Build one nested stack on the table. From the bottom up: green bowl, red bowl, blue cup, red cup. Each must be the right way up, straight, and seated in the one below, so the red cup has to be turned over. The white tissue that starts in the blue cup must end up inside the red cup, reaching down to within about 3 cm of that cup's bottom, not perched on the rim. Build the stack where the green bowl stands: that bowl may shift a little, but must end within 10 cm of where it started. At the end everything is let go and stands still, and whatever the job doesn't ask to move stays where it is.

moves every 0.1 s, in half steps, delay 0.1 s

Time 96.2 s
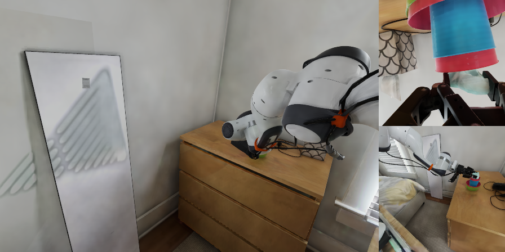C521 R610597491573525564438484577051e574518350

R500498500498500501533
R498488501498500501524
R498476501498500501515
R498454501500500500506
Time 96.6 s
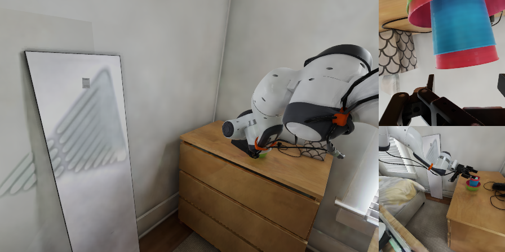C521 R610596491573526563438484577086e574517350

R499436498
R492414490
R484402480
R477400472
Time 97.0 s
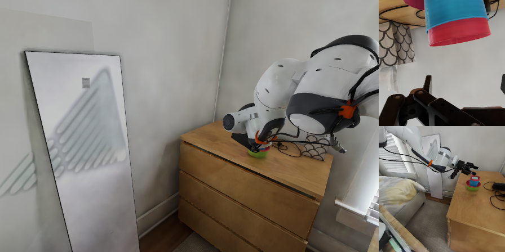C521 R609588492572527564438484577089e575512348

R475404464
R480426469
R489448474
R499468485
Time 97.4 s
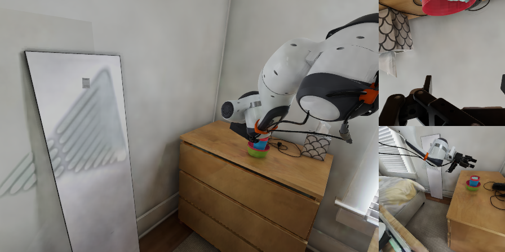C521 R605576488572528564438483577089e576503343

R506478494502502495500
R508482499502502495500
R506482500504500492500
R504482501504500492500
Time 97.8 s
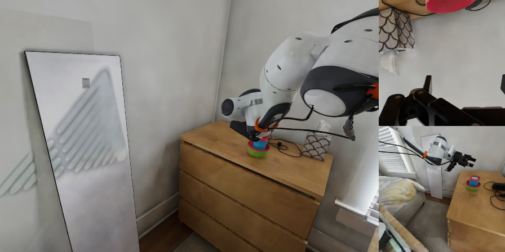C521 R605575486572529563439484577089e576501342

R503482503504500494500
R501484502504500494500
R499486503
R498492501
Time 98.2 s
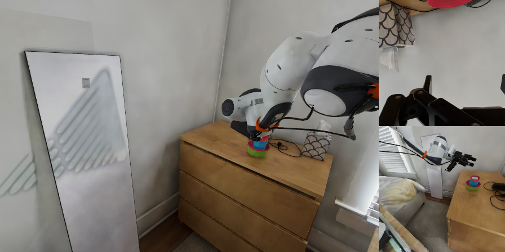C521 R605573486572527563438485577089e576501341

R498496501
hold
hold
hold
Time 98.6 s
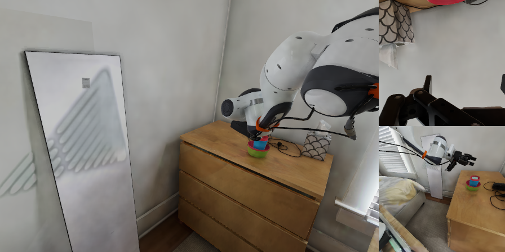C521 R605573486573526564438485577089e576501341

hold
hold
hold
hold
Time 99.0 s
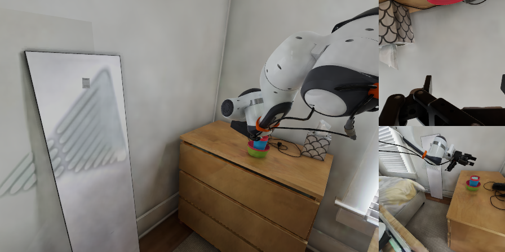C521 R605573486573526564438484577089e576501341

hold
hold
hold
hold
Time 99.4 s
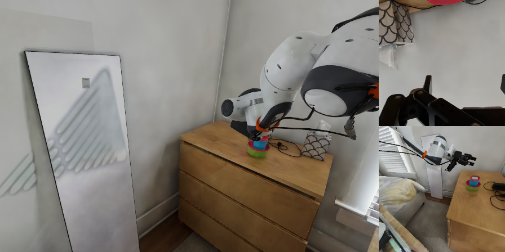C521 R605573486573526564438484577089e576501341

hold
hold
hold
hold
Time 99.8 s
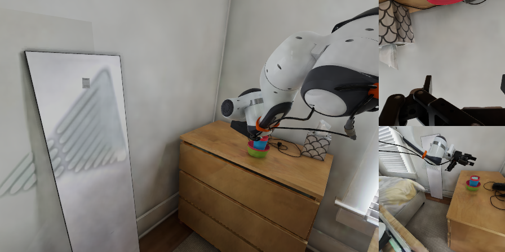C521 R605573486573526564438484577089e576501341

done
